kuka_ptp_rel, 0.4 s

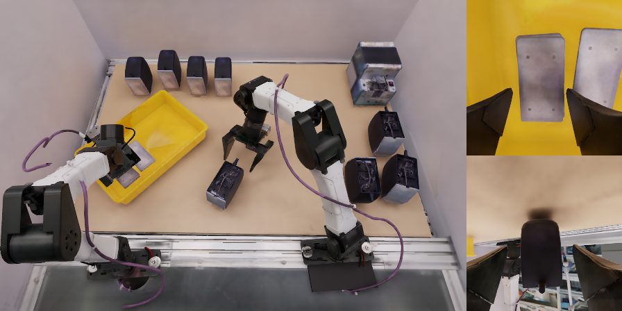R joints 28 131 107 -80 -24 59, 276 -42 66, -41 25 -88, -54 -84 1, 88. L joints -1 84 41 -21 -24 -38, 290 348 32, 40 40 -82, 69 -73 -2, 72. Camera -117 -5 842, 47 -2 -88, -6 -100 -1

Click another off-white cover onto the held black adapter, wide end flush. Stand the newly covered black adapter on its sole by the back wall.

R: PTP_REL {A1 1.76, A2 -1.86, A3 -4.40, A4 2.61, A5 -0.09, A6 1.60}
R: GRIP(78.1)
L: PTP_REL {A1 0.05, A2 0.19, A3 0.17, A4 -0.15, A5 -0.04, A6 0.08}
L: GRIP(71.4)
